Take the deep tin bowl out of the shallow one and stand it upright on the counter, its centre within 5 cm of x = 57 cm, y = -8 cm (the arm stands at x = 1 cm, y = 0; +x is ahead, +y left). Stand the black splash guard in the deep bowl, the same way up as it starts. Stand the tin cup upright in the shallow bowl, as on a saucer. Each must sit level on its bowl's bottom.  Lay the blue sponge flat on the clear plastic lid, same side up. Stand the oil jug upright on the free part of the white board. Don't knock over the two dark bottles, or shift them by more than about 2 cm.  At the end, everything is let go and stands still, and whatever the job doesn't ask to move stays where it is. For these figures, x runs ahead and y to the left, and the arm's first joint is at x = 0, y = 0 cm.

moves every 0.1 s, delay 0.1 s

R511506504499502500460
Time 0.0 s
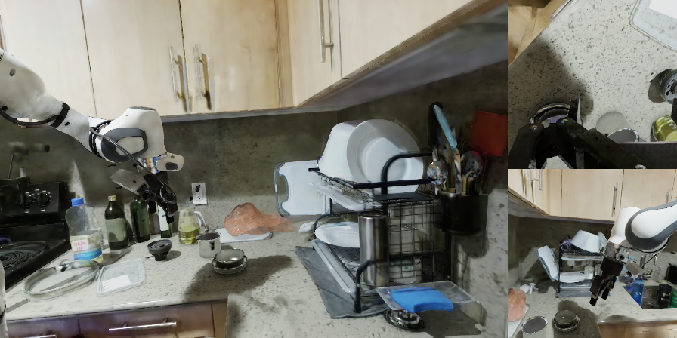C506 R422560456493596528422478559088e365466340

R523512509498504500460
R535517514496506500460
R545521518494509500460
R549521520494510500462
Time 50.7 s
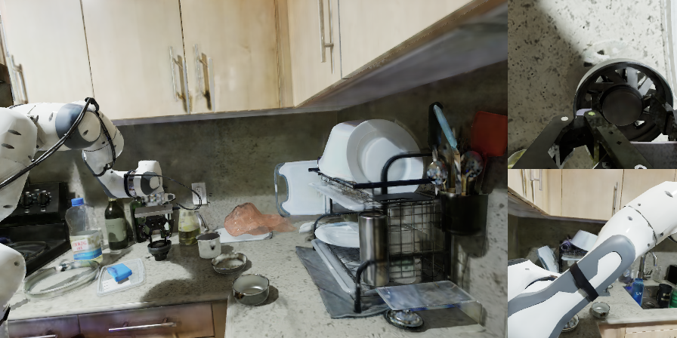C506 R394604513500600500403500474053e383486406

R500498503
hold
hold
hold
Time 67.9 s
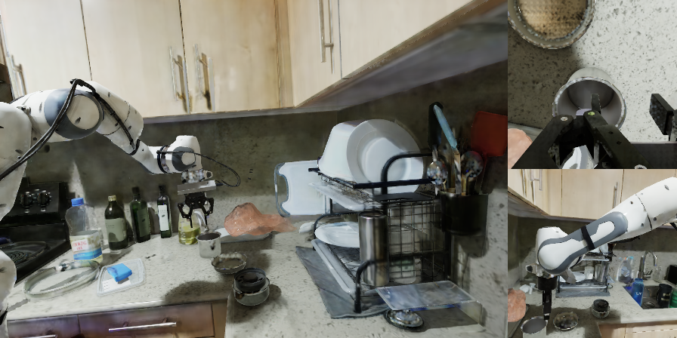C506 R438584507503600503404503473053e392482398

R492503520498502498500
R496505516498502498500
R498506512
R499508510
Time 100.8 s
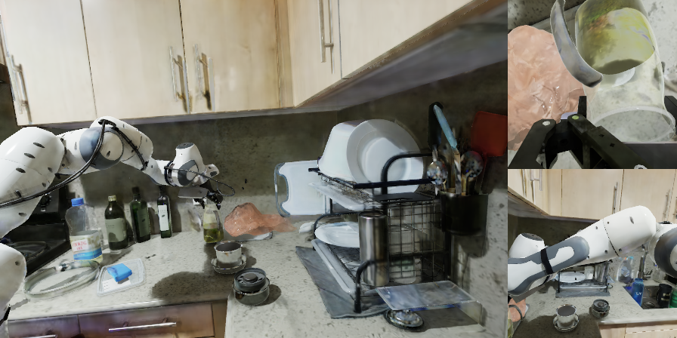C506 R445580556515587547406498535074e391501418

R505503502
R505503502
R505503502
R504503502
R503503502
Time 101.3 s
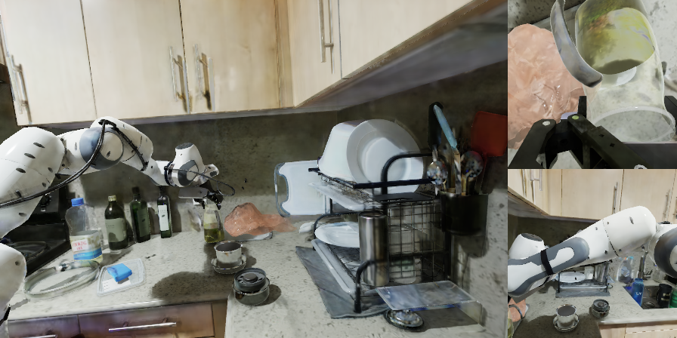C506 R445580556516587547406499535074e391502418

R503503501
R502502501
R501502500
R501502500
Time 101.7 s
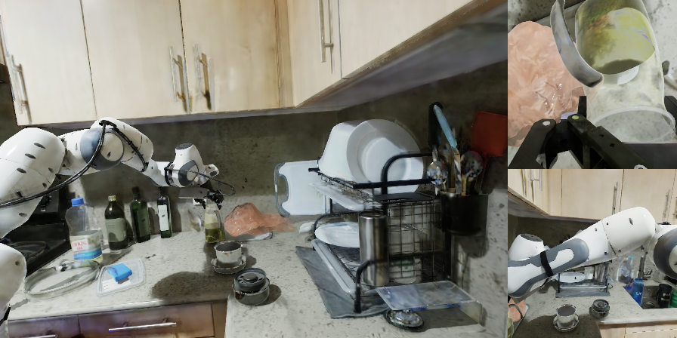C506 R446580556517587547406500535074e391502418

R500502500
R500502499
R500502499
R500502499
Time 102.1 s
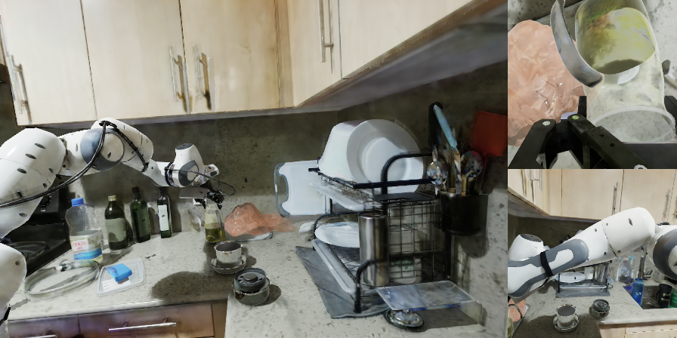C506 R446580556517587547406500535074e391502418

R500502499499500500514
R500502499499500500513
R500502499499500501513
R498504498499500501508
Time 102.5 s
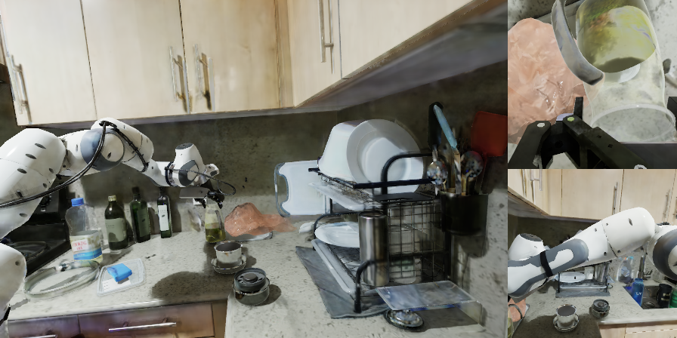C506 R446579557518586547406500535084e391502418

R497507497
R497507496
R497505497
R497503498
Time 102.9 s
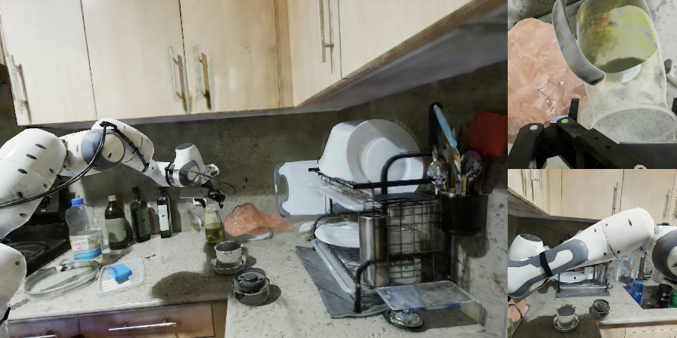C506 R446580557518587547406501535087e392503418

R498501498
R498500499
R498499499
R496490494
R495482490
R492468482
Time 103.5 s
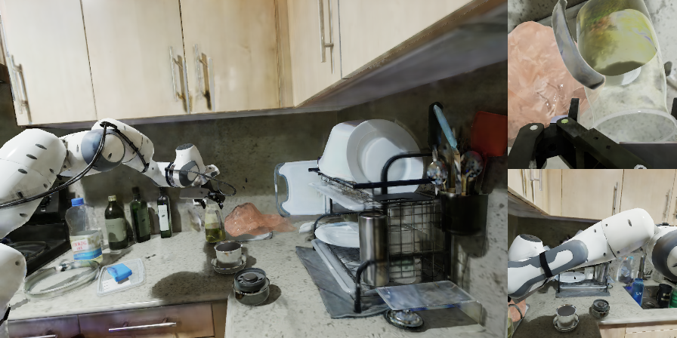C506 R446580556518587546406500535087e391501418

R489457474
R487453468
R486454465
R489470470
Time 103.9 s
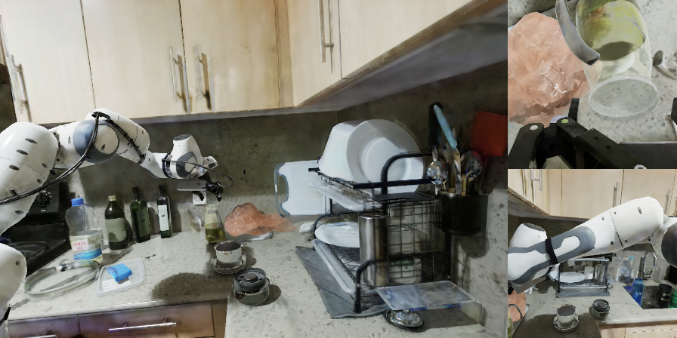C506 R445569554517586548406499535087e390496414

R493485476
R496497482
R498503487
R499503490
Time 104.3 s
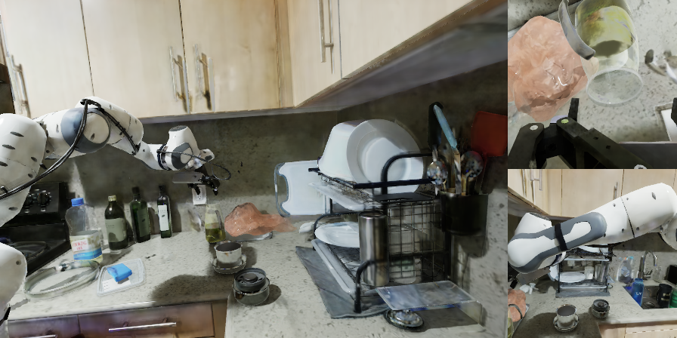C506 R442563549516587547406499535087e389490409

R500499493
R500496496
R501495499
R501497500
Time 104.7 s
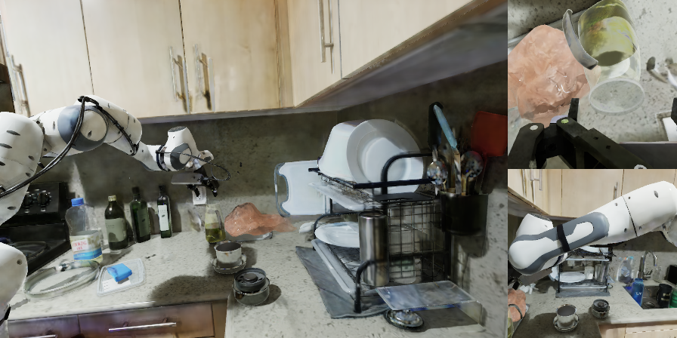C506 R442563547517587545406500535087e388489408

hold
R501501502
R500501502
R500501502
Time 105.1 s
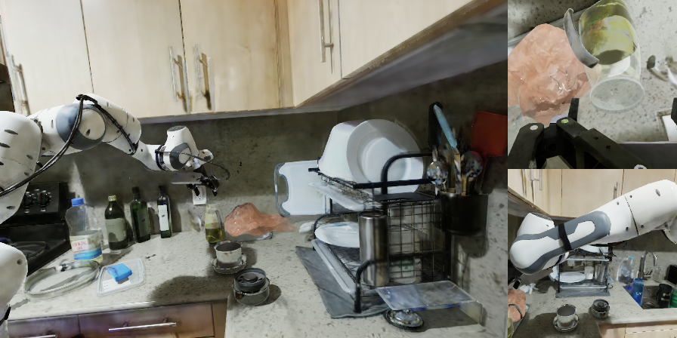C506 R442563546517587546406500535087e388488408

R500500502
R501501502
R501501502
R501501502
R501501502
R501501502
R501501502
R501500502
R501500502
R501500502
R501500502
R501500502
R501499502
R501499502
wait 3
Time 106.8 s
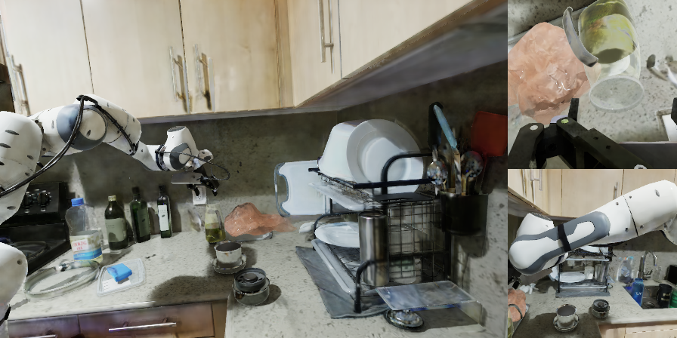C506 R442563547517587546406500535087e388489408

hold
hold
hold
hold
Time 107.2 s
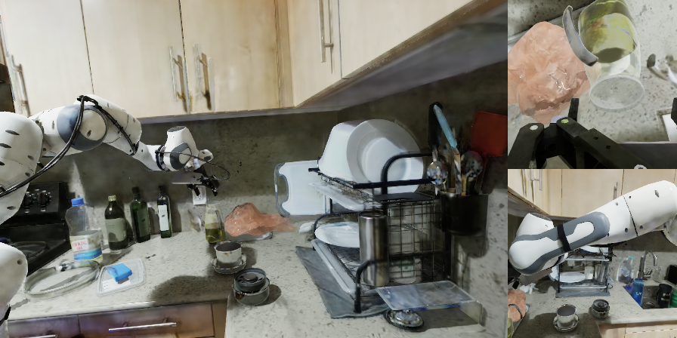C506 R442563547517587546406500535087e388489408

hold
hold
hold
hold
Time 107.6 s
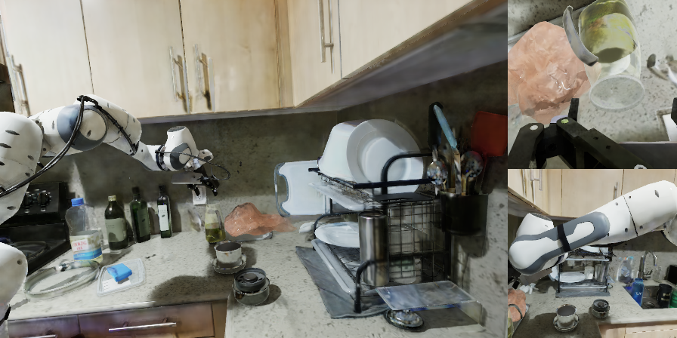C506 R442563547517587546406500535087e388489408

hold
hold
hold
hold
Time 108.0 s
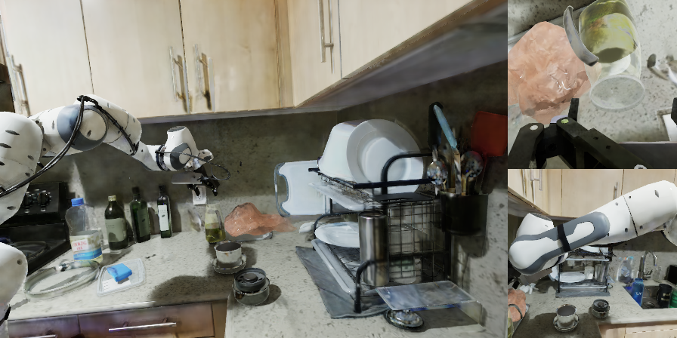C506 R443563547517587546406500535087e388489408

done
